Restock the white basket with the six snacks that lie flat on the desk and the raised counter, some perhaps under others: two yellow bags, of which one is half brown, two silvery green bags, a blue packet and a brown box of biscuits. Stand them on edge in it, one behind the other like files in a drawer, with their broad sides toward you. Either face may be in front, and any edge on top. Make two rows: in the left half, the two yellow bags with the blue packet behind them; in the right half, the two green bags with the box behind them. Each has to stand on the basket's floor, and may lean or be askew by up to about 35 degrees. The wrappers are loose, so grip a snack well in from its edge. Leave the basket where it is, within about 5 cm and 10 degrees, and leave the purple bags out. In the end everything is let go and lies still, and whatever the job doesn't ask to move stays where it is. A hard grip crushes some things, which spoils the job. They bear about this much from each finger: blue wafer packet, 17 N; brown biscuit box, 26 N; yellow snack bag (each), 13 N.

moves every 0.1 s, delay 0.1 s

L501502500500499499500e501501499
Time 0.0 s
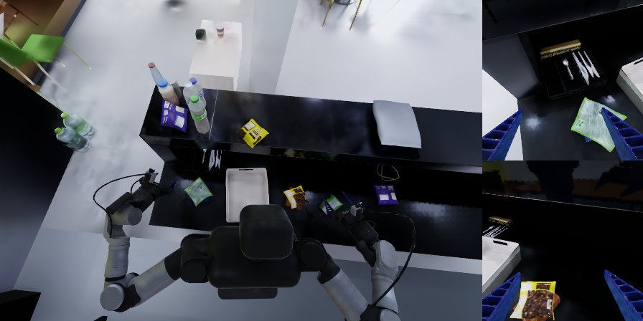C568 R619745300465528589593503536103e614695184 L411745323530558576593501463103e398710205

L503508498500498496500e503504496
L507517496500496491500e506508491
L511525493500493486500e509511486
L515531490500491482500e512514482
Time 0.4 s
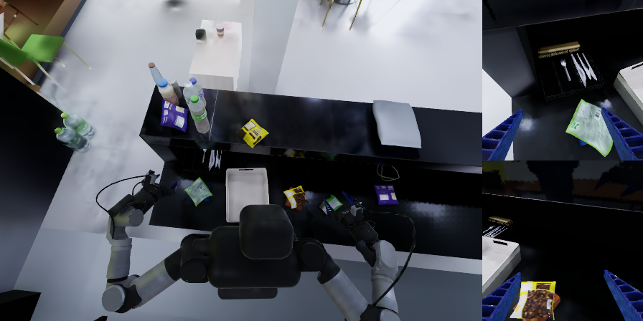C568 R619745300465528589593503536103e614695184 L412749322531555578594493467103e399712203

L518534488501488478500e516516479
L520535487501485475500e520518477
L523536485500483473500e523519476
L524534485500480471500e527519475
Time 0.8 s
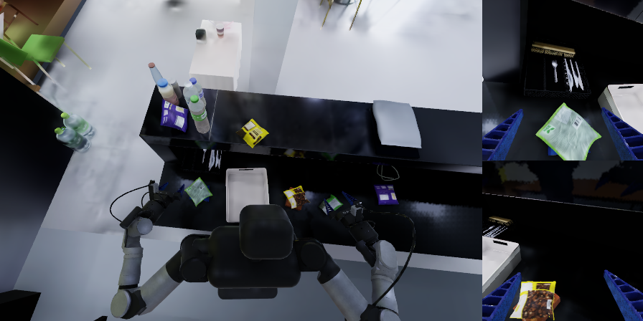C568 R619745300465528589593503536103e614695184 L420764317530541586590459488103e408720193

L523532483501477469500e531518474
L522531482500474469500e535517475
L521530481498473469500e538516476
L522526481499472469500e539514479
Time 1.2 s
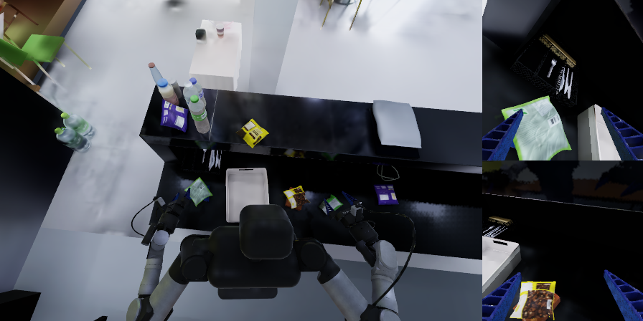C568 R619745300465528589593503536103e614695184 L428776310512531594562424517103e421727184

L520525479498471470500e540512481
L520525478497472471500e540509484
L520523478495474472500e540508486
L521520479495476475500e538506489
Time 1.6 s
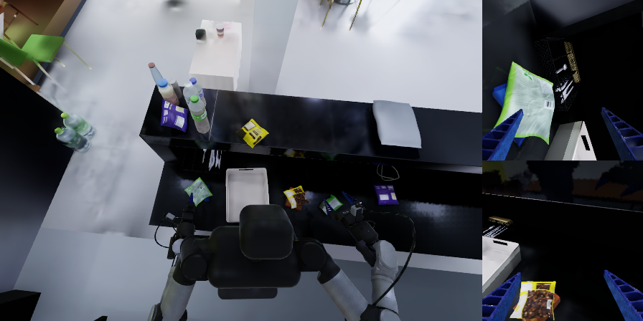C568 R619745300465528589593503536103e614695184 L435787302487536592515409538103e437731177

L521517481495478478500e534504492
L520515483495481480500e529503495
L517511486496485484500e524502496
L513508490497489488500e518501498
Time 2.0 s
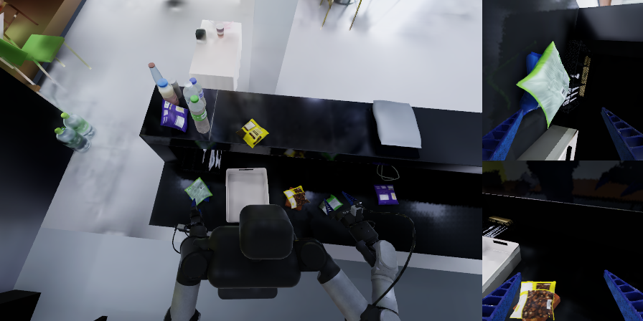C568 R619745300465528589593503536103e614695184 L442792295475546585481412543103e448733174

L508504494498494493500e511501499
L504501498499498497500e504500499
hold
hold
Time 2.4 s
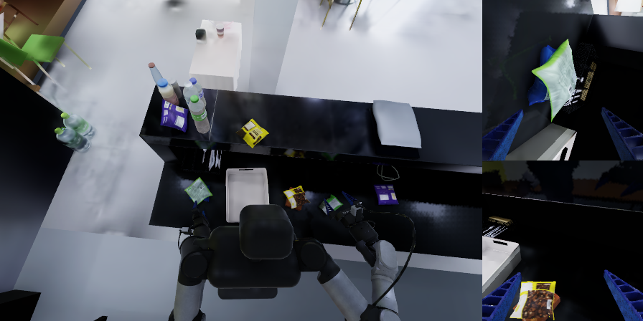C568 R619745300465528589593503536103e614695184 L445794293473551582471415543103e453733174

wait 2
L499503502501499500494
L499506504502499500494
L498510506501500500487
L497512508500500500487e486513509
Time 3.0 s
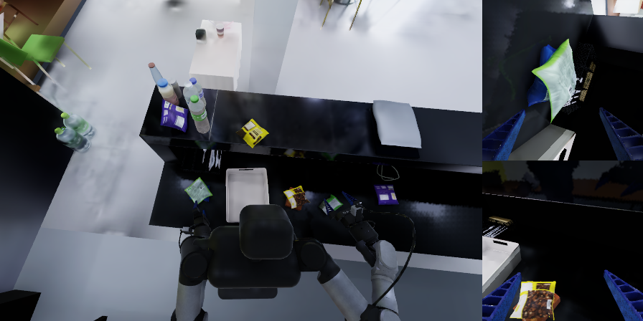C568 R619745300465528589593503536103e614695184 L445796295472550582470414542094e453735175

L497512509500500501487e482515511
L498511510500501501487
L499509507500501500487
L497508508500500500487
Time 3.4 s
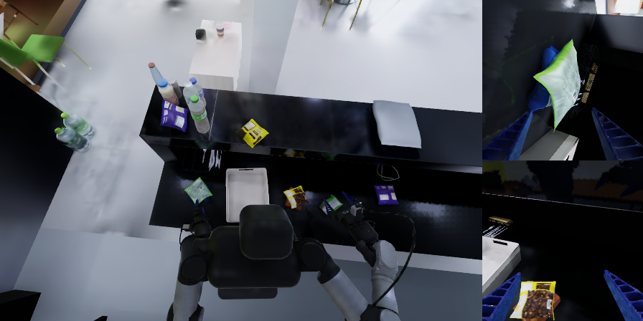C568 R619745300465528589593503536103e614695184 L444800298472550582470414542074e449741179

L496510509499500500487
L496509509500500501487e486511511
L496508509500500501487
L498508509500501500489
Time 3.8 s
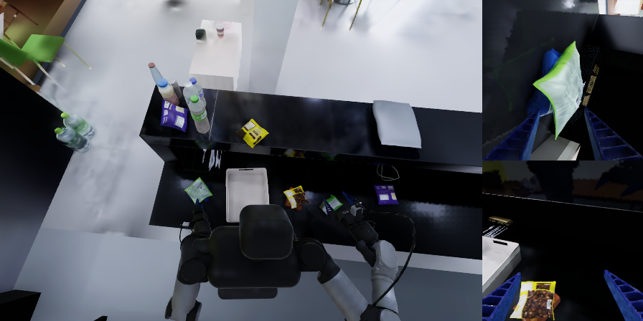C568 R619745300465528589593503536103e614695184 L442803302472550582470414542055e445744182

L497507510500501500494
L497506507
L496505506
L496505506
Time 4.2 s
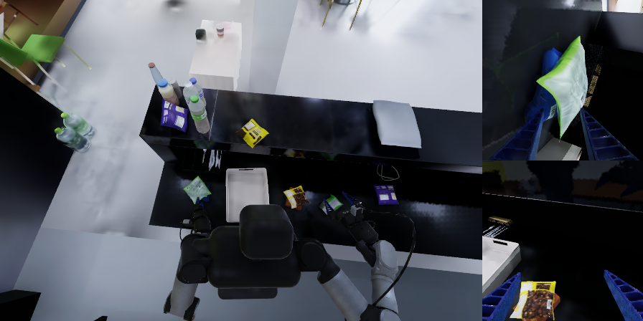C568 R619745300465528589593503536103e614695184 L442805305473550582469414542049e443747185

L496505507
L496504506
L497503503500500501494
L498501501500500501494
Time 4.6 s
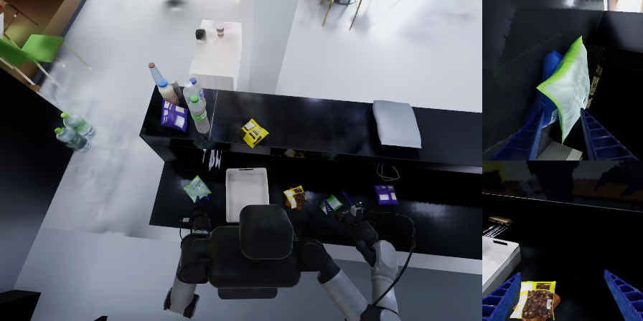C568 R619745300465528589593503536103e614695184 L441807307473550582470414542047e442749187

L498501500500500501489e494500502
L499500500500500500492e494500502
hold
hold
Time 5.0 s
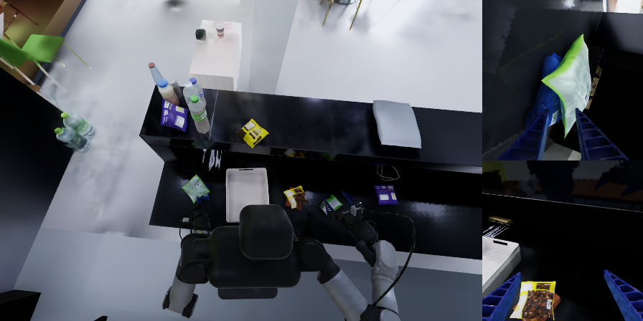C568 R619745300465528589593503536103e614695184 L441807307472550582470414542036e441749188

hold
hold
L499500500500500500494
L499500500500500501494
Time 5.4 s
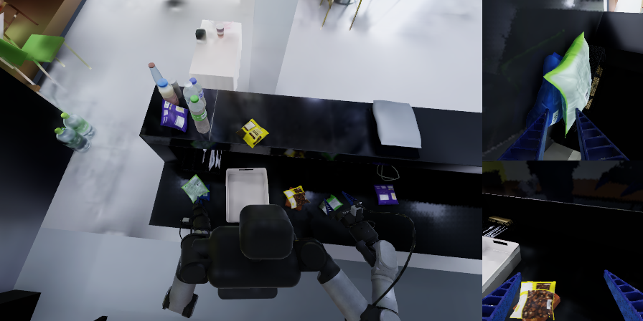C568 R619745300465528589593503536103e614695184 L441807307472550582470414542034e441749188

L500500500500500501490
L500500500500499500493
hold
hold
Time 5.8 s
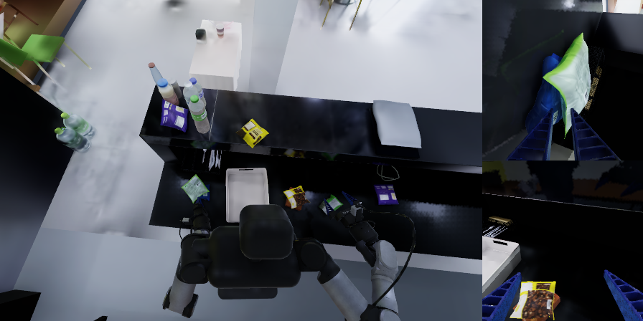C568 R619745300465528589593503536103e614695184 L440807307472550582470414541024e441749188

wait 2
L500500500500500500494
L500500500500500500494
L500500500500500500487
L500501500500500500488
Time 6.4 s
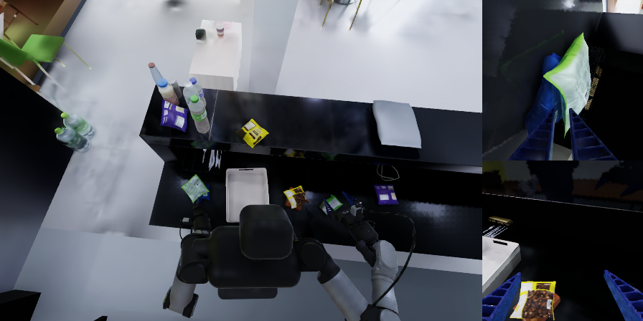C568 R619745300465528589593503536103e614695184 L441807307472549582470414541020e441749188

L500501499499500500489
L500502499499500500491
L500503498499500499493
L500504497499500499495
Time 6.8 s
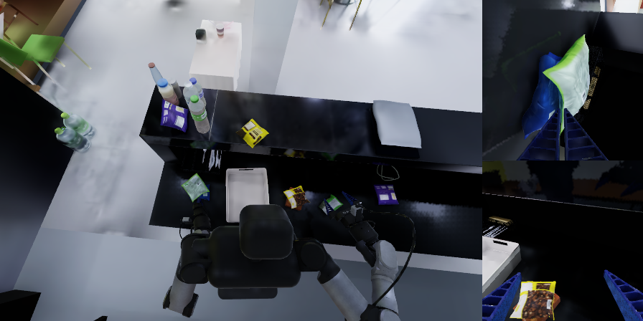C568 R619745300465528589593503536103e614695184 L441806308472549583471414541006e441750188

L500504497499500499495
L500504497
hold
hold
